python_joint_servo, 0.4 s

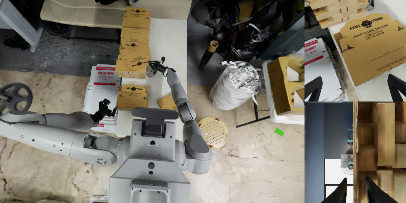R joints -36 -4 31 37 -89 -45 31, 756 73 151, 43 90 0, 0 0 -100, 27. L joints -34 105 -29 -132 71 -21 -25, 337 323 212, 72 -33 -60, -41 -91 1, 90. Camera -5 6 1470, 30 1 -95, 8 -100 1
right.servo_j([-0.631, -0.077, 0.540, 0.641, -1.546, -0.790, 0.545])
right.gripper.move(0.027)
left.servo_j([-0.589, 1.834, -0.510, -2.308, 1.235, -0.368, -0.438])
left.gripper.move(0.090)

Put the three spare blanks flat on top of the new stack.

right.servo_j([-0.636, -0.076, 0.538, 0.633, -1.548, -0.791, 0.547])
right.gripper.move(0.013)
